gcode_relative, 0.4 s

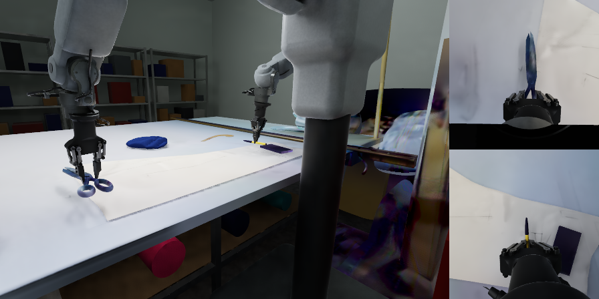R 382 -114 63, 13 3 -99, 20 -98 0, 9. L 349 607 63, 13 2 -99, 20 -98 1, 33. Camera -350 724 297, 73 -64 -24, -66 -75 0

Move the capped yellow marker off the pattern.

T1 G91 G1 X-21.5 Y-107.8 Z-0.5 A0.0 B0.3 C-6.8 S0.0
T2 G91 G1 X-30.0 Y95.7 Z-6.6 A-0.7 B0.2 C-3.2 S0.0
